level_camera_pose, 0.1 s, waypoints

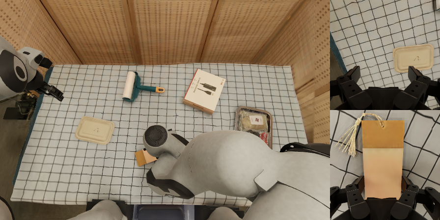R -25 853 125, -1 100 0, 34 1 -94, 65. L -446 647 314, 0 100 0, 94 0 -33, 85. Camera 871, 1 93 36, 100 -1 0
R494713281499600500534501406065 L388662329500600500594500467085

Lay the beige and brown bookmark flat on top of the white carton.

R496711281500600500534500406065 L388662329500600500595500467085
